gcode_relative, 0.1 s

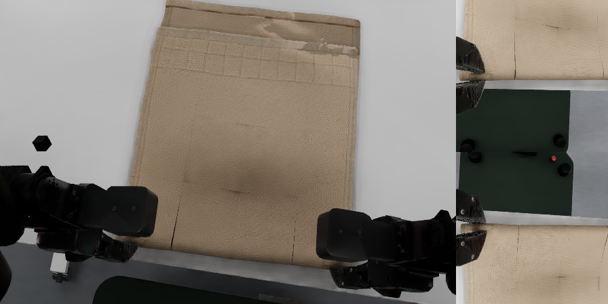R 256 -136 57, -2 34 -94, 100 6 0, 9. L 241 149 56, 2 -34 -94, -100 -7 0, 9. Camera 148 -2 841, 29 5 -95, 17 -99 0

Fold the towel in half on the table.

T1 G91 G1 X-1.5 Y0.7 Z17.7 A0.0 B2.3 C-0.1 S0.0
T2 G91 G1 X1.1 Y0.9 Z18.5 A0.0 B2.3 C-0.5 S0.0
